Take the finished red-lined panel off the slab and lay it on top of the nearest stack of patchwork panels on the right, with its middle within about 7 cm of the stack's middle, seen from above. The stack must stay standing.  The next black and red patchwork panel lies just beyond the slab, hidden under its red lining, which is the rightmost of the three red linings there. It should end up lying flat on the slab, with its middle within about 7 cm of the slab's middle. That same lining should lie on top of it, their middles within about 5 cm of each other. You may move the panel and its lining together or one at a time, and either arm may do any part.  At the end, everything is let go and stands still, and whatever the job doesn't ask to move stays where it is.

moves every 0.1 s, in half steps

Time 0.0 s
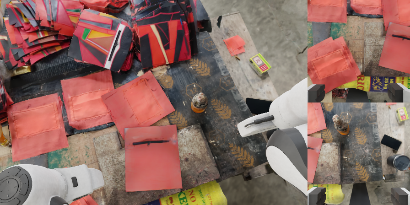C569 R580671296499600503597501525079e613587183 L446674252501600500595499531079e479587142

R476518500500502500460
R452538498500506500460
R430556499498508499473
R442554498498508499495
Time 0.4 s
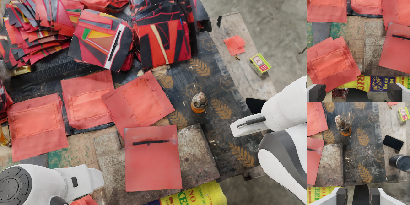C569 R575674296499600503597500524029e612586185 L446674252501600500595499531078e479587142

R438560496496508500508
R435564499497510501500
R426570499497512501500
R444556499497510501500
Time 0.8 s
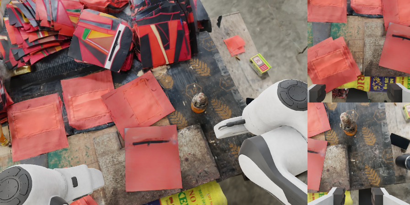C569 R567680296499600503598500521032e609584191 L446674252501600500595499531078e479587142

R440560497497510501500
R437562498497510501500
R427566497497510501500
R442554498497508501500
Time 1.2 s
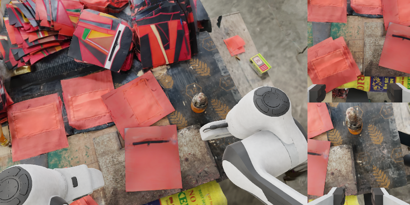C569 R558688295500600502599500517032e605582200 L446674252501600500595499531078e479587142

R436556500497510501500
R430558504497510501500
R420564503497512501500
R413572502496512500500
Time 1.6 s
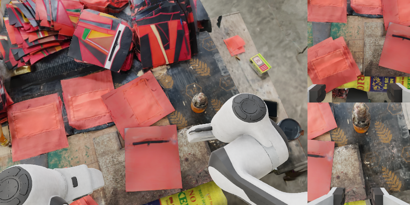C569 R549695294500600503599499513032e601581208 L446674252501600500595499531078e479587142

R411576503495512502500
R412578504496512500500
R418584507496510500500
R422588507496510500500
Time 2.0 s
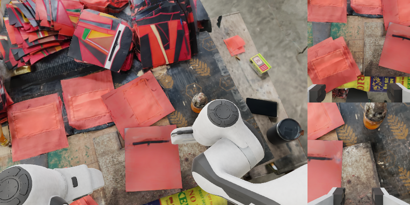C569 R538705294500600501600500508032e594581221 L446674252501600500595499531078e479587142

R425592506496508500500
R433598507496506500500
R440604506
R447602505
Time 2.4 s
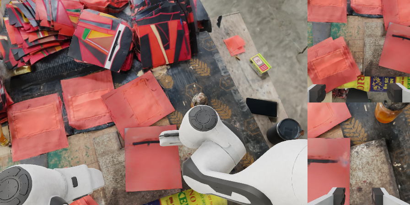C569 R530717294500600500600500506032e588585234 L446674252501600500595499531078e479587142

R458582505
R466572507
R473562507
R477556507
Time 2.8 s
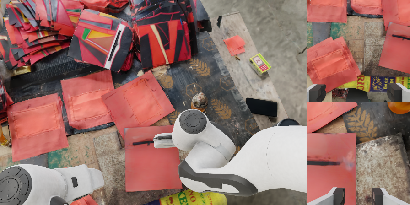C569 R526726294500600499600500506032e583589244 L446674252501600500595499531078e479587142

R478550505
R480544504
R483540503
R485536504
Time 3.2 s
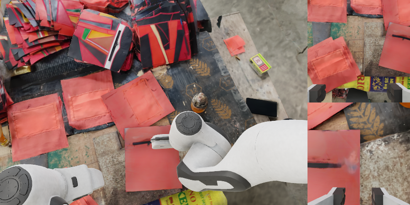C569 R524731294500600499600500505032e580592249 L446674252501600500595499531078e479587142

R488534503
R488532503
R488530503
R490526502
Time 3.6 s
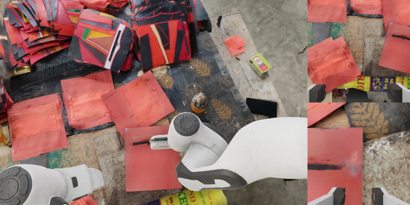C569 R523734294500600499600500505032e579593251 L446674252501600500595499531078e479587142

R492520503
R492516503
R494512504
R495512502
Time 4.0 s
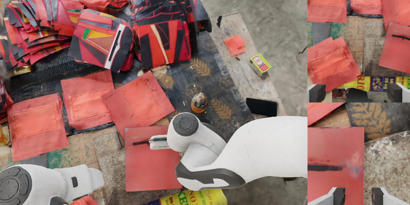C569 R522735294500600499600500505032e578594252 L446674252501600500595499531078e479587142

R495512502
R496512500
R497510501
R497506501
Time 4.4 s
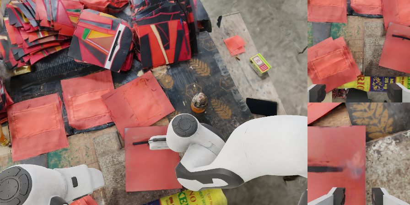C569 R522736294500600499600500505032e577595253 L446674252501600500595499531078e479587142

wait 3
R503496499
R503496499
R503496499
R503496499
R503496499
R503496499
R503496499
R503496499
R503496499
R503496499
hold
hold
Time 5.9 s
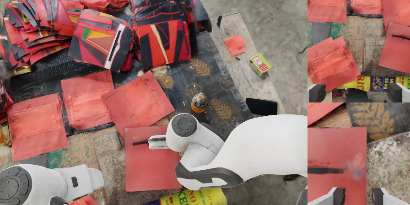C569 R521736295500600499600500505032e577595253 L446674252501600500595499531078e479587142

hold
R503500497
R503500497
R503500497
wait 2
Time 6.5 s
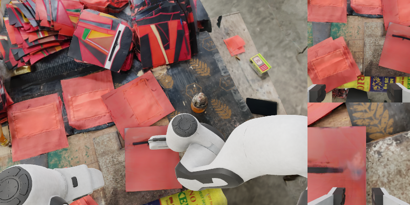C569 R522736294500600499600500505032e577595253 L446674252501600500595499531078e479587142

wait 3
R502506501
R503512499
R504516500501500498500
R504522502
R501526503
R497528501
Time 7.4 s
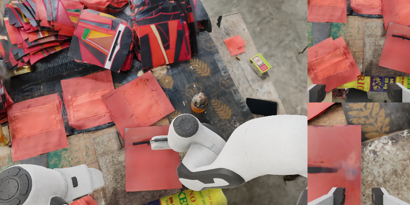C569 R524737294501600499600499505032e577595253 L446674252501600500595499531078e479587142

R494532499
R493534501
R490534502
R490534502
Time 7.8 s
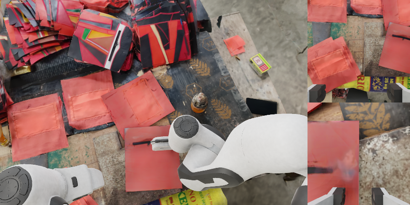C569 R524739294502600499600498505032e576596254 L446674252501600500595499531078e479587142

R488534503
R488534503
R487532505
R487536505
